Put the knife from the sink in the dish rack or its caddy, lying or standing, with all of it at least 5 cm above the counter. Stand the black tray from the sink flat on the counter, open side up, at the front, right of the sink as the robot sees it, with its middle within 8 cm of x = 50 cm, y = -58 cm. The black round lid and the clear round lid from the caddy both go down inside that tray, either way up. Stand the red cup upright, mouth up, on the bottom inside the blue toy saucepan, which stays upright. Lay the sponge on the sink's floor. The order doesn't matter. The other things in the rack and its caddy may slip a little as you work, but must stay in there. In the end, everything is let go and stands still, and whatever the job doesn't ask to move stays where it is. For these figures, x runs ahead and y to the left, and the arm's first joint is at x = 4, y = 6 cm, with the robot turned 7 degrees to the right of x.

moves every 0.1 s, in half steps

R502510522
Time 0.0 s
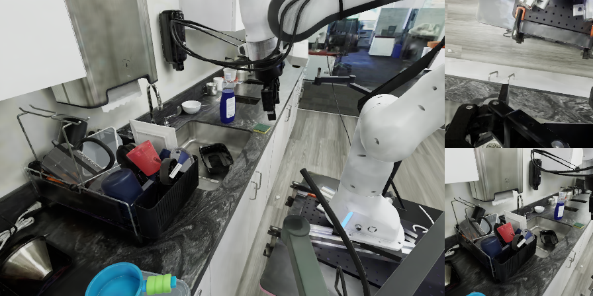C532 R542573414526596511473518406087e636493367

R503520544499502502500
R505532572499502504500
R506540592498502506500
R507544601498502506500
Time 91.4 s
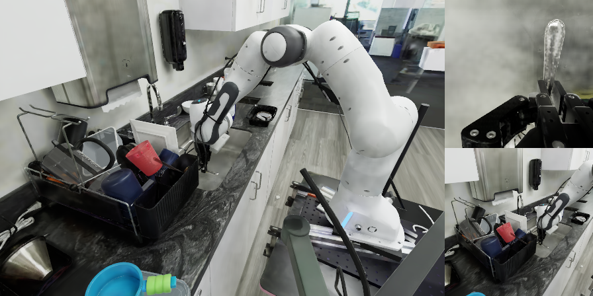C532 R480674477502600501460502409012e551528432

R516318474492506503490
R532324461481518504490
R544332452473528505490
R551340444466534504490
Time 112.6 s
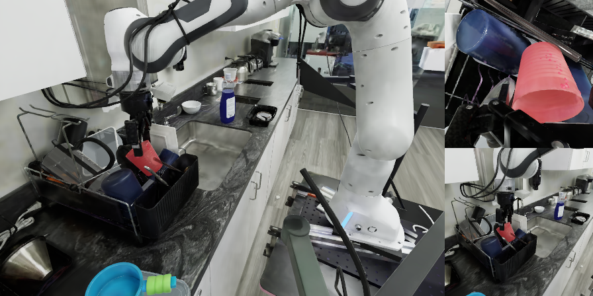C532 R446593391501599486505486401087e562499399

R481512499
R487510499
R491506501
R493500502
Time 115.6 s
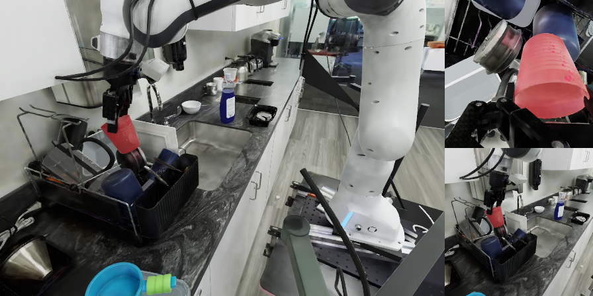C532 R434571385474596491507493400076e570493393

R538470416509498548490
R539490414509500544490
R536500422509502540490
R534512421506504528490
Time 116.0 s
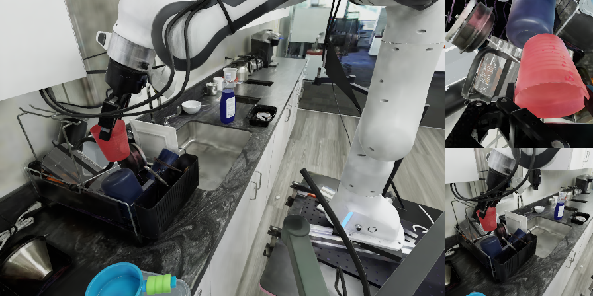C532 R435568372456590493509497400076e580489386

R533518423504504519490
R529522423504504512490
R525526424503502510490
R521528422502502507490
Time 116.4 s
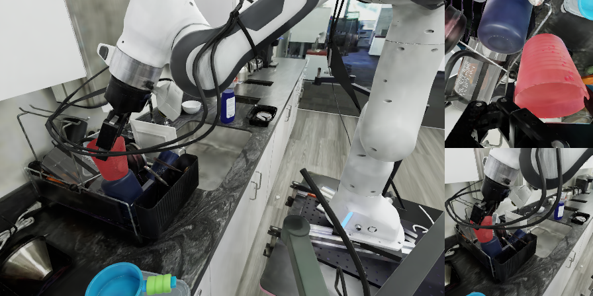C532 R439572358452588495509499400076e582488382

R520532420502502507490
R515536416500502506490
R512540412498500506490
R510542412498500506490
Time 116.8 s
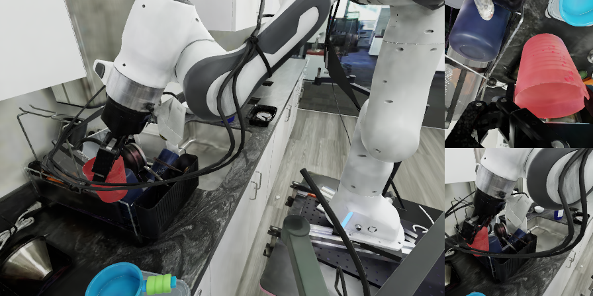C532 R441577345451587497508501400076e580489381

R507548413496500505490
R505552414496500505490
R500554415494498504490
R496560421494498504490
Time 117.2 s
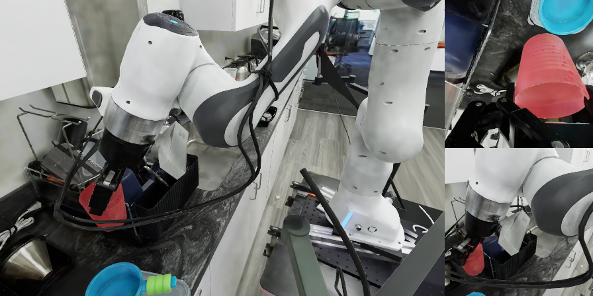C532 R444586333451587498507502400076e575491381

R488566429494498504490
R484572436494498504490
R481580444494498504490
R479586447492498503490
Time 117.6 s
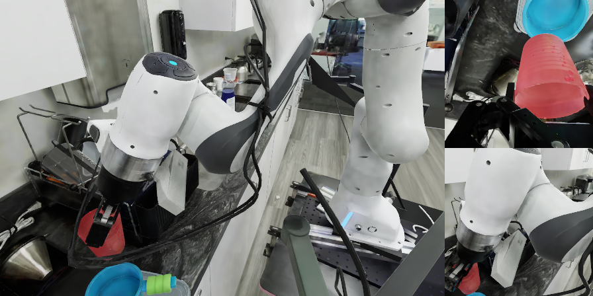C532 R443597325451587499507503400076e566495381

R480588452492498503490
R481590459492498503490
R484590464492498503490
R487562472492498503490
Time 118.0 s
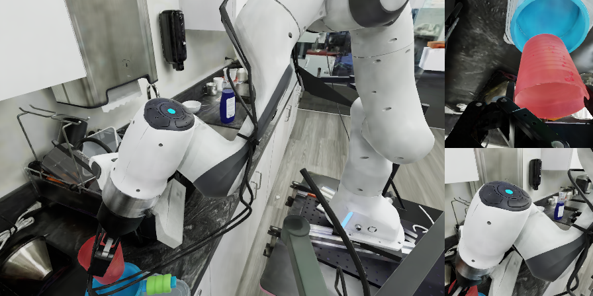C532 R441612321450587499507503400076e557500379

R491560478493498502490
R494556483493498502490
R495548485494496504490
R499546485492496503490
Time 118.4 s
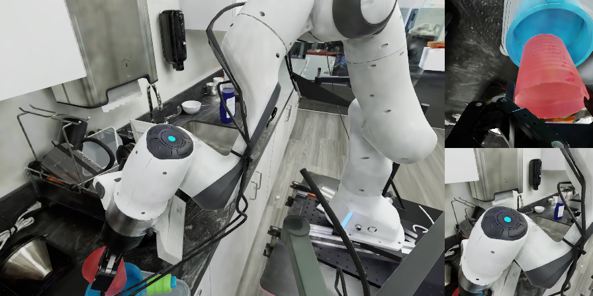C532 R441621321450587499507503400076e552504377

R501540485492496503490
R503534486493498502490
R504528484493498502490
R502516484493496502490
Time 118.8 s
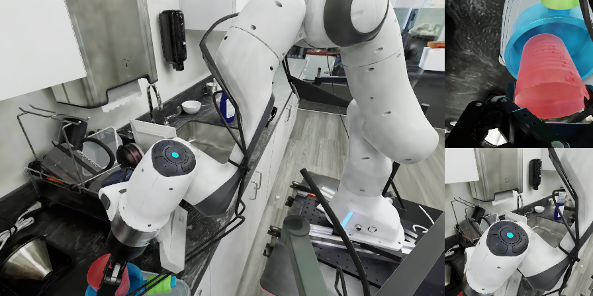C532 R441627321450587500506503400076e549507376

R502512484493496502490
R503510486493496502490
R505512487493496502490
R506514485493496502490
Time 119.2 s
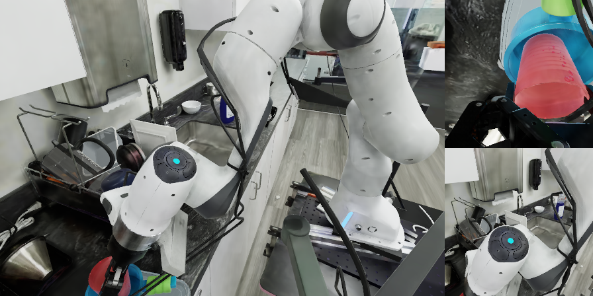C532 R441630321450587500507504400076e548508376

R506514485491496501490
R506508485491498501490
R504502484491498501490
R504498484493496502490
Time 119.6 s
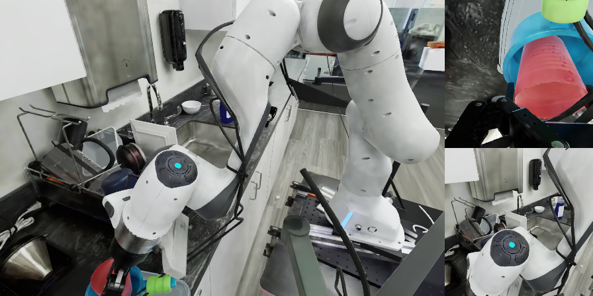C532 R441632321450587499506503400076e547509375

R504496484493496502490
R504496484493496502490
R506496485493496502490
R504498489494498500490
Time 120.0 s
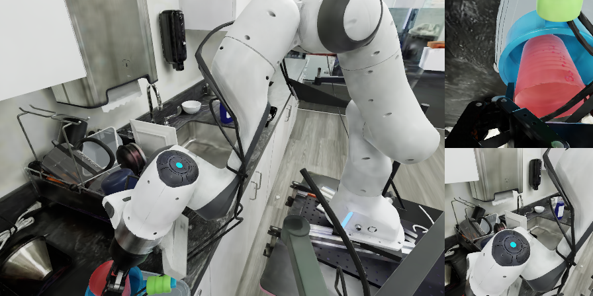C532 R441631320449586497508501400076e547509375

R505498493
R505500498
R504500500
R504500501
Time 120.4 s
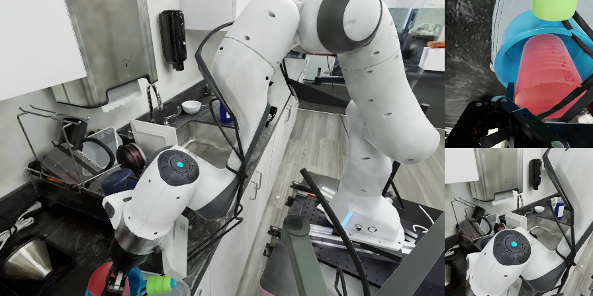C532 R441631319449586496508500400076e547509375

R505500504
R505500504
R505500504
R503500503
R503498503
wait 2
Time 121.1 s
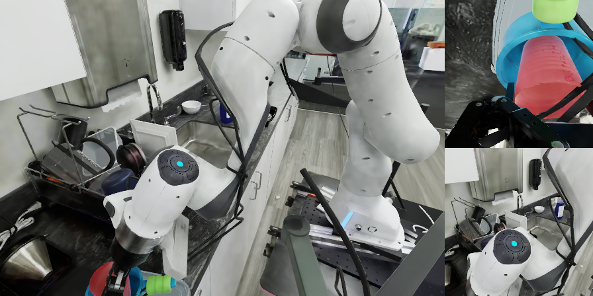C532 R442632319450586496507500400076e547509375

hold
hold
hold
hold
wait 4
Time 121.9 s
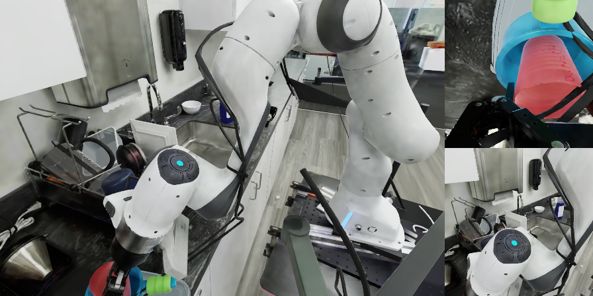C532 R442631319450586496508499400076e547509375

hold
hold
hold
hold
R500502500500500500514
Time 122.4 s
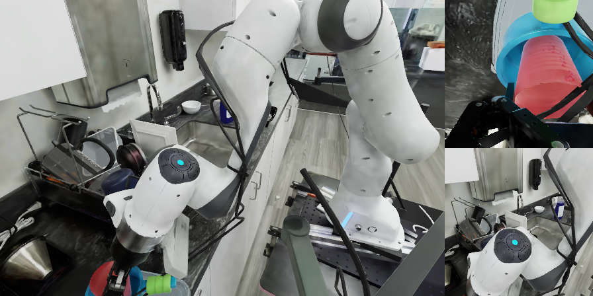C532 R442631319450586496508500400076e548509375

R500502500500500500512
R500502500500500500512
R498500499500500500506
hold
